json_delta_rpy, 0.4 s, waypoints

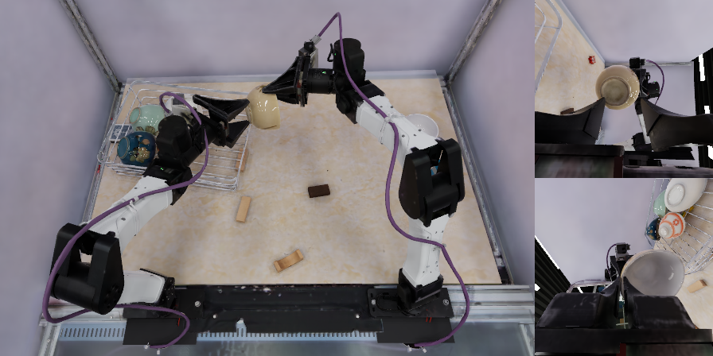R 427 33 317, 18 98 -9, -2 -8 -100, 6. L 385 97 284, 82 -56 -7, 3 -8 100, 69. Camera -162 16 957, 48 3 -88, 0 -100 -3

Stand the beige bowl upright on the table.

{"right": {"position": {"x": 17.4, "y": -28.4, "z": -51.7}, "rotation": {"roll": -14.5, "pitch": -7.7, "yaw": -3.0}, "grip": 0.00}, "left": {"position": {"x": 5.4, "y": 45.3, "z": -41.0}, "rotation": {"roll": 12.1, "pitch": 6.4, "yaw": 9.0}}}
